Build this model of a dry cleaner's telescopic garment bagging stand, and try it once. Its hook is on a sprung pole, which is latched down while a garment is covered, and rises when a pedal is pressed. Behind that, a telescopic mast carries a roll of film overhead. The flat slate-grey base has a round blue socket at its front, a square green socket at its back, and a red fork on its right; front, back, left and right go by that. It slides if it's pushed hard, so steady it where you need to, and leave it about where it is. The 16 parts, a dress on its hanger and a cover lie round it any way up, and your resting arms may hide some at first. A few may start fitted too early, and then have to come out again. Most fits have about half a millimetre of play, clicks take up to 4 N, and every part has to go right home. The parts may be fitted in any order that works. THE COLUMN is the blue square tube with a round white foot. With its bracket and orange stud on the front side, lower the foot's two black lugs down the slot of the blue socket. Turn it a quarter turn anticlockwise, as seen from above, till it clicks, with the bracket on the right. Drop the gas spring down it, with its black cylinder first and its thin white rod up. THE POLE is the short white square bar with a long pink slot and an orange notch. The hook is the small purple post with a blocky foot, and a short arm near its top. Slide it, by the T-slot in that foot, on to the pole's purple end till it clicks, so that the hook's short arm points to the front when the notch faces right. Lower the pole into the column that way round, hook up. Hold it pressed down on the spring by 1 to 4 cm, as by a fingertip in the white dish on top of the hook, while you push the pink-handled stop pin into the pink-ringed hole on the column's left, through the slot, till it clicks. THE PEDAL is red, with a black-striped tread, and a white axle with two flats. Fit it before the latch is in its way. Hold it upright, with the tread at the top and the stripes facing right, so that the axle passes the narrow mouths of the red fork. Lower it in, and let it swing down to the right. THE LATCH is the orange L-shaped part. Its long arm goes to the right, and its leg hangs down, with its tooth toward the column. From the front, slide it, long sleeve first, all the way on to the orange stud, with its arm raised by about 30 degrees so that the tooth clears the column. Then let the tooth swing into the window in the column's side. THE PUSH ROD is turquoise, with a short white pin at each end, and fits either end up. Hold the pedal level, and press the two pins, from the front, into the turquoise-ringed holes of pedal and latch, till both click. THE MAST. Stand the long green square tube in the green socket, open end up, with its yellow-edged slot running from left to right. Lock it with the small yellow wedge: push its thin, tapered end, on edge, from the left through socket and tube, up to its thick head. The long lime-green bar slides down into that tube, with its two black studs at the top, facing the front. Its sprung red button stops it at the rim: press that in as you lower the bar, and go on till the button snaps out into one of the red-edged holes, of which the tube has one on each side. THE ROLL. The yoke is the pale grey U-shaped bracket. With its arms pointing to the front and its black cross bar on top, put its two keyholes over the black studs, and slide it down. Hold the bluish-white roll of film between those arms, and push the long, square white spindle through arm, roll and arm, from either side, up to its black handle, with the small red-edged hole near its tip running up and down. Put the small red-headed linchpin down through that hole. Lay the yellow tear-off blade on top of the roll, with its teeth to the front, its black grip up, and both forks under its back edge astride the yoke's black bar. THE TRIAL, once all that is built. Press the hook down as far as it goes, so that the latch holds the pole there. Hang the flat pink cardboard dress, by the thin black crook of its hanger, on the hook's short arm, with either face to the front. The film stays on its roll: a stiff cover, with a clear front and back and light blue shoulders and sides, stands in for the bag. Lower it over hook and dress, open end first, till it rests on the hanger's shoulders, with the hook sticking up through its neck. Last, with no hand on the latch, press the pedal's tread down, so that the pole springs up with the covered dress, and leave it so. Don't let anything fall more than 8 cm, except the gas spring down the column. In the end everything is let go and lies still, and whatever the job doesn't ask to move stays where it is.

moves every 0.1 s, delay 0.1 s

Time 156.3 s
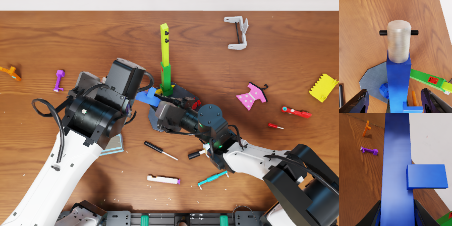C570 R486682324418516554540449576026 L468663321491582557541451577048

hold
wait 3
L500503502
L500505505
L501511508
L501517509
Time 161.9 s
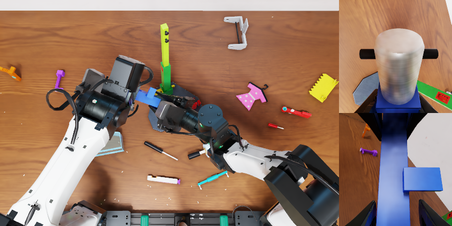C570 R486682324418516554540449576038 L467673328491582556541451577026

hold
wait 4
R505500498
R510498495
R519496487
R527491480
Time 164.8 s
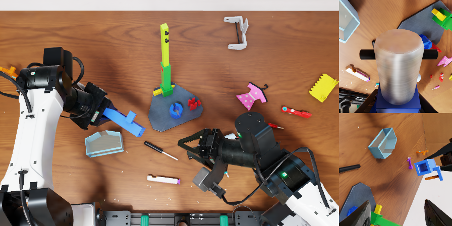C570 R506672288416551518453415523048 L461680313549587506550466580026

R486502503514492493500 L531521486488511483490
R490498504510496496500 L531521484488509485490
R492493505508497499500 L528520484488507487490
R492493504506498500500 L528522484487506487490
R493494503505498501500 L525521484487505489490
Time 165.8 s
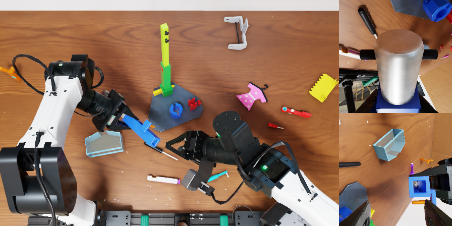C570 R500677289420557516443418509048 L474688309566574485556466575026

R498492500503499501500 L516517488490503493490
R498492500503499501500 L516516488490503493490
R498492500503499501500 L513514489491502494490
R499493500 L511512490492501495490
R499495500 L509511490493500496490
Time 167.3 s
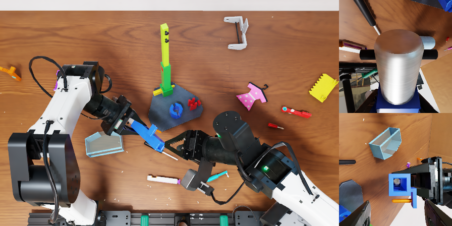C570 R499675289419556517444417506048 L479692306570567477556468576026

R497502500
R494504501
R489506503500499499500
R486510505
R485512505
R486511505
R491509504
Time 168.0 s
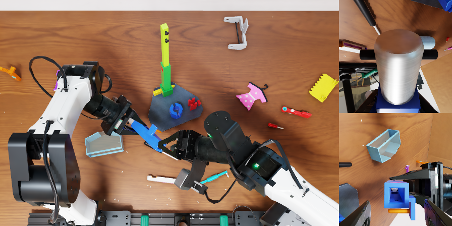C570 R495677290419556516444417503048 L479692306570567477556468576026

R493509504498502498500
R493508504498502499500
R492508504498502500500
R492508504498502500500
R492509503497502499500
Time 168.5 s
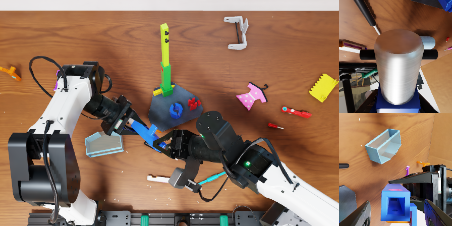C570 R492679291419556517443418502048 L479692306570567477556468576026

R494510502497502499500
R495507502498502500500
R496506502498502500500
R497507502497502500500
R498507502497502499500
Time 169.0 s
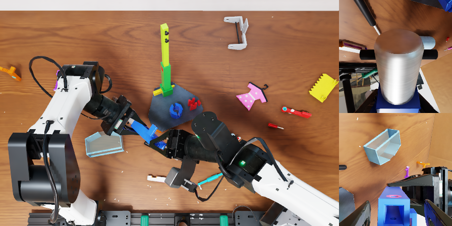C570 R490680291419557517443418502048 L479692306570567477556468576026

R499506501497502499500
R499506501497502500500
R499505501
R499506500
R499506500
R500504500
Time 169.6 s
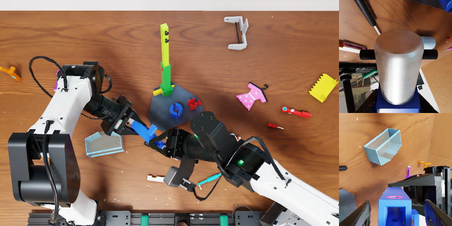C570 R489680291419557517443418504048 L479692306570567477556468576026

R501504500
R501503499
R501503499
R501503499
R501503499
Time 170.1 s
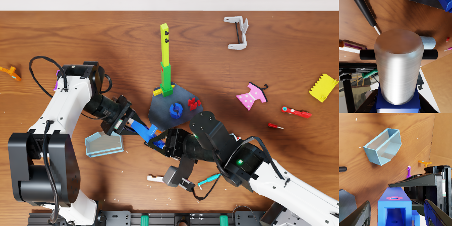C570 R489681292419557517443418505048 L479692306570567477556468576026

R501503499
R501503499
R501503499
R501503499
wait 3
R500500500501500500460
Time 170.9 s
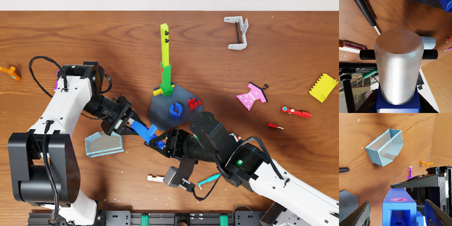C570 R489681291420557517443418506048 L479692306570567477556468576026

R500500500501499500460
R500500500500500499474
R500500500500500499475
R500500500501500499475
R500500500501500499475
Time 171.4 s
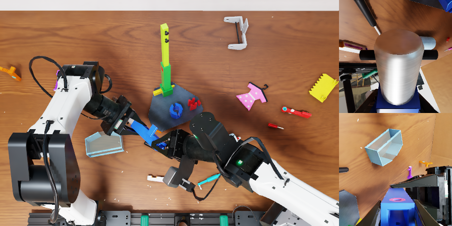C570 R489681291420557517443418506026 L479692306570568477556468576026

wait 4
L500500500500499500514
L500500500500499500512
L500500501500499500510
R498493503501499503490
R498493502501499503490
R498493502501499503490
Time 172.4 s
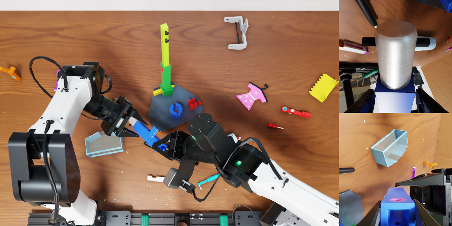C570 R490683291421560517440420506026 L479692306570567476556469577038

R498494501
R498495500
R499496500
R499496500
R500497501
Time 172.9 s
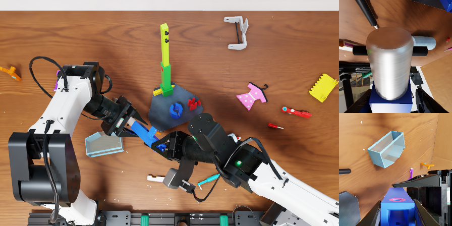C570 R489682290420558516442419504026 L479692306570567476556469577038

R500497502
R500497502
R500497502
R500498502
R500497502
R500498501
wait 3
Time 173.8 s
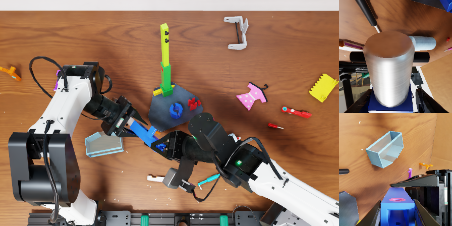C570 R489682290420558516442418504026 L479692306570567476556469577038

R500500500 L496496501
R500501499500500500490 L492493503
L484485507
L476477512
L476478516504501500500
L479485514504502501500
L486494510503503501500
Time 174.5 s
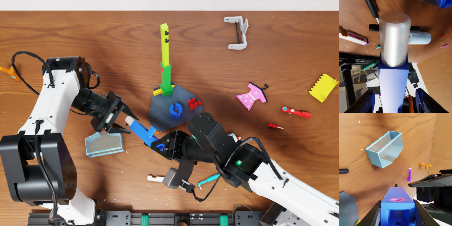C570 R489682291420557516442418504026 L473685307572566477553470579038

R500501499 L490498508503503502500
R501502498 L494500506502503502500
R501502499 L495500505501502502500
R502501501498502500490 L495500504
R503501504497504500490 L495500504
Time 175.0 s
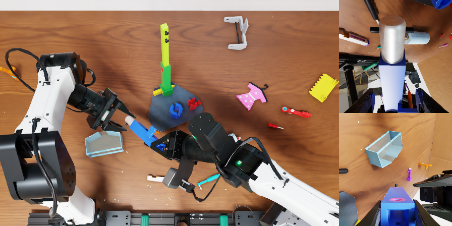C570 R489681291420557516443418504026 L471684308571566477554468578038

R504500508493510502490 L496500504
R505499512490516504490 L497501502
R507499516487521505490
R509501517484524504490
R510504516483525504490
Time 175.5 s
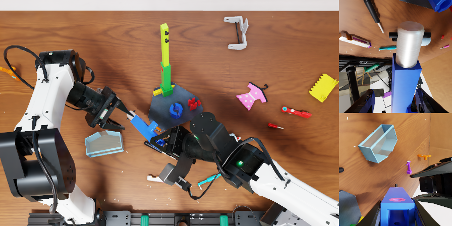C570 R489679293419555522448416517026 L470684309570567477556469577038

R509504516483525505490 L501500501
R509502517483526505490 L503502502504503499500
R509503516482526505490 L505503502508505498500
R509501517483526506490 L507506504514509497500
R508499517483526506490 L508509505519511496500
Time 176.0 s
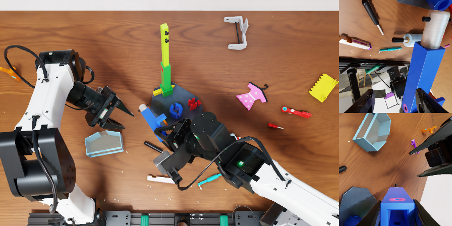C570 R491679299424555534462420546026 L470685310570568478557465574038

R507498518483526506490 L510510502521513495500
R506496519484527506490 L512510499521515495500
R505496520484527506490 L514506499523515494500
R506499520484527506490 L514504499524515494500
R506500520484526506490 L514504498524515493500
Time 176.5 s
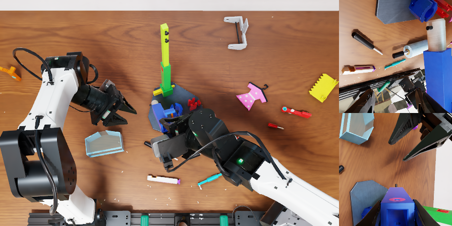C570 R494677305432558545485429569026 L471691314569571486566446553038

R506500519484526506490 L514504499524516493500
R507500519485526506490 L515504499524516493500
R508499520486526506490 L515504499525516493500
R507499519486525506490 L515503498525516493500
R506499518486525506490 L515503497524516493500
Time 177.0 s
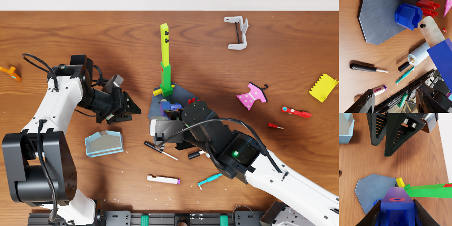C570 R496676310443564552510443581026 L474695318571571496570431521038

R507499518487524506490 L515503497524516493500
R508500519488524506490 L515503498524516493500
R508500519488524505490 L515503498525516493500
R508500519488524505490 L515502498525517493500
R508500519488524505490 L516502496524517493500
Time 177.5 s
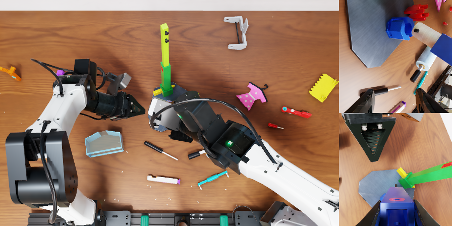C570 R497675315452569554534458584026 L477699321574567505567427487038

R508499519488524505490 L516503497525517493500
R508500519489524505490 L516505496524517493500
R508500519489524505490 L515506496523517493500
R509501518489523505490 L515507496523517493500
R509501518489523505490 L515510495522517493500
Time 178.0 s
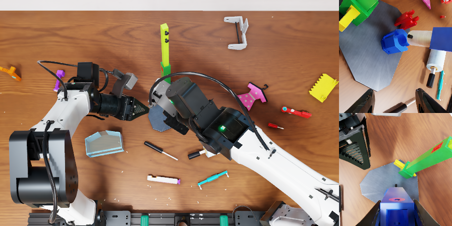C570 R499674320463576553559474577026 L480702325578561513558437448038

R508500518489523505490 L516512493521517493500
R507500517489523505490 L516512493521517493500
R507501517489523505490 L516511493521517493500
R508502517489523504490 L515511493520517493500
R508502517490522504490 L514508491516514494500
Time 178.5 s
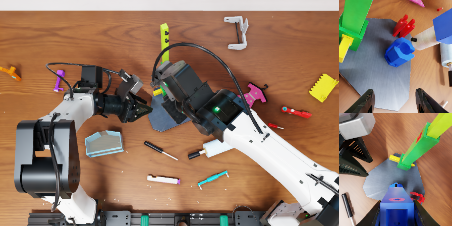C570 R500673324471582550575488565026 L482706328583554516546452425038

R507503516490521504490 L512506490512512495500
R507505514491519503490 L510502488507508495500
R506507513492518503490 L509502489504506496500
R505510510494514502490 L508501489501504496500
R504513507495510501490 L508501489500504496500
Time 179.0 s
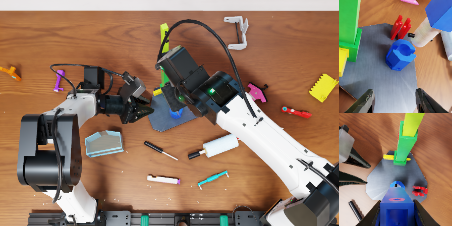C570 R502672329477586546588498548026 L483707328585551515537463415038

R504515505496507500490 L508502489499503496500
R504514505497505499490 L508502489499503497500
R504515504497504499490 L506501491499502497500
R504518503497503498490 L504500495
R504519502497503497490 L502499498
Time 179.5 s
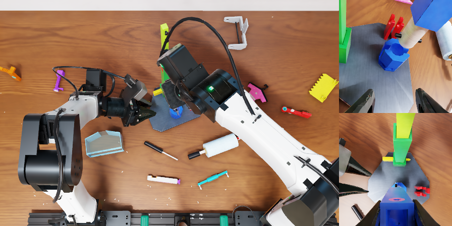C570 R502672330477586546590501543026 L485708326586549513534461414038

R505520500496502497490 L501500499
R505519500496502496490
R505518500496502496490
R506518500496502496490
R506518500496502497490
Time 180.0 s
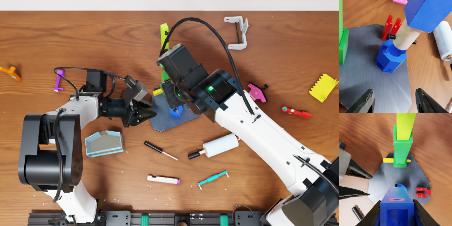C570 R501673330477586546590501543026 L486708325587548513534461414038

R505515500497502497490
R504510500498502498490
R502504500
R502501500
hold
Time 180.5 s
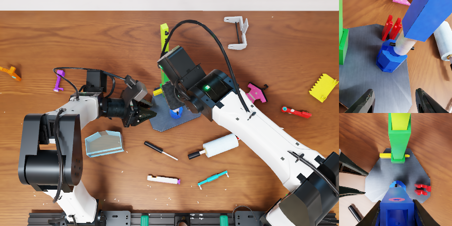C570 R502677330480588544591501541026 L486708325587548513533461414038

hold
hold
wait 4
R499500499
R497502497
R497503498
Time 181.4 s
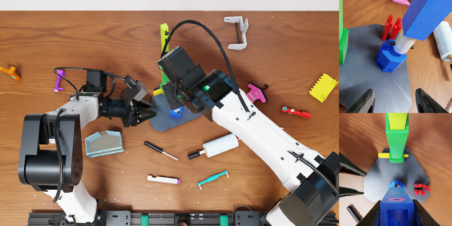C570 R503678330481588544591500541026 L486708325587548513534461414038

R497503499502501499490
R496502500
R496501500
R496500500
R496499499
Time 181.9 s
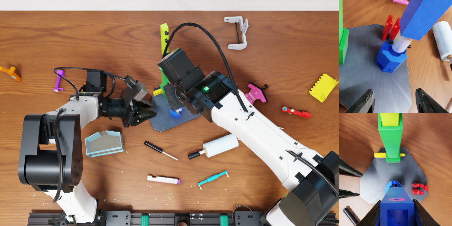C570 R504679331483587545592498539026 L486708325587548513534461414038

R496499499
R496499499
R495499498
R496499499
R496500498
R497500498
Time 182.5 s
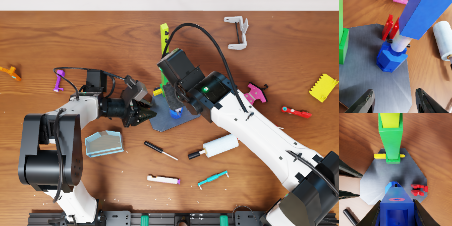C570 R503679331483587546592498539026 L486708325587548513534461414038

R498500499
hold
hold
hold
R500500500
hold
hold
R499500500
hold
R499499500
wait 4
R500500500
R501501500
R501502500
R500504500
R500505500
R500507499
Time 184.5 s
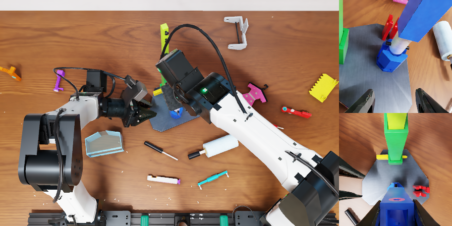C570 R502679331482587546592498539026 L486708325587548513534461414038

R501507499
R501507499
R501507499
R501507499
R501507499
R501507499
R502507499
R502507499
R502506499
R502507499
R502503499
R501499499500500500490
R502498498
R502498498
R503497498
R503497497
R503497497
R503497498
R503497498
R503497498
R503497498
R502497498
R501495499
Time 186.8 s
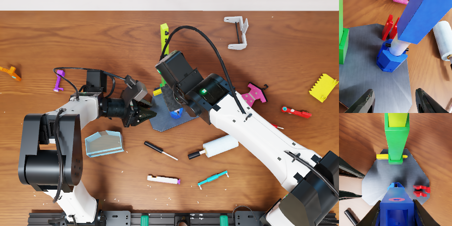C570 R502680330482587546592498539026 L486708325587548513534461414038

R501495499
R501495499
R501496499
R500497500
hold
hold
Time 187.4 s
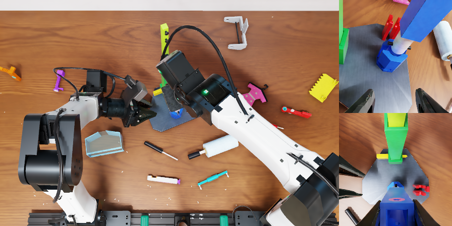C570 R503679330482587547592498539026 L486708325587548513534461414038

hold
R500500501
R500500500499499500490
R500500501
hold
R497499502
R497499501
R497499501
R497499501
R497499501
R497499502
R498499502
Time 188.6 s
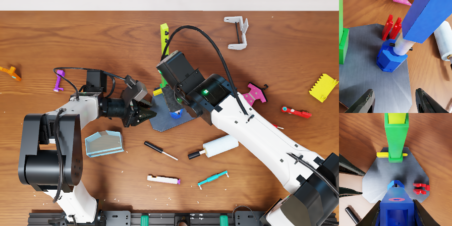C570 R503679329482587546592499540026 L486708325587548513534461414038

R498499502
hold
hold
R500503500
R500504500
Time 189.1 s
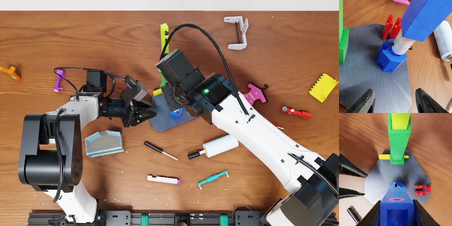C570 R502678330480587546591499540026 L486708325587548513534461414038

R500504500
R500503500
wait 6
R502500502
R503500503500501500490
R502500503
R502500502
R502500502
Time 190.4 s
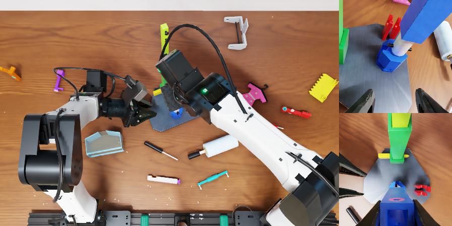C570 R502679330481587545591499540026 L486708325587548513534461414038

R502499502
R502500502
R502499502
R502499502
R502499502
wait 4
R500501500
hold
R500502500
R500504500
R500505500
R500506500
R500507500
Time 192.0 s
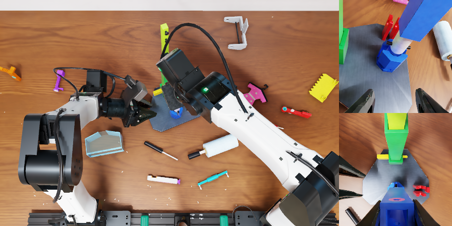C570 R502678331481587546592499540026 L486708325587548513534461414038

R501508499
R501509498
R502509498
R502509498
R502509498
R502509498
R502509497
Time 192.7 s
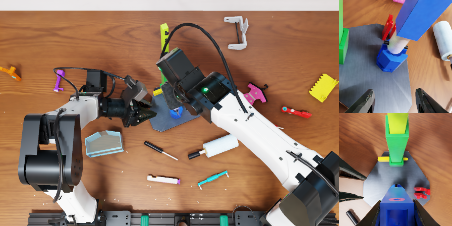C570 R502679331481586547592499540026 L486708325587548513534461414038

R502507498
R501505498
R501502498
R501498499500500500490
R500498498499500499490
R499497496
R499497496
R499496496
R499496496
R498496496
R498496497
R498496497
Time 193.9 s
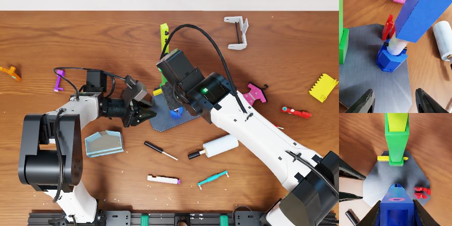C570 R502679331481587546592499540026 L486708325587548513534461414038

R498496499
R499496500
R499496501
R498496501
R498496502
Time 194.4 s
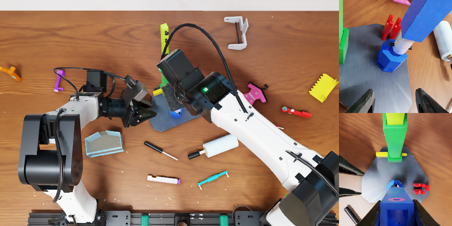C570 R503679330482588545592498540026 L486708325587548513534461414038

R498497502
R498497502
R498497501
R498498501
R498499500
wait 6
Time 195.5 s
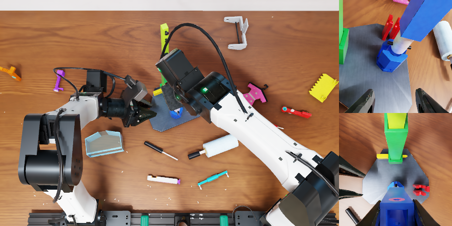C570 R503678330482587546592499539026 L486708325587548513534461414038

R501500500
R501501500
R500501500
R500501501
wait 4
R501502500
hold
R501503499
R501504499
R502506499
R502508498
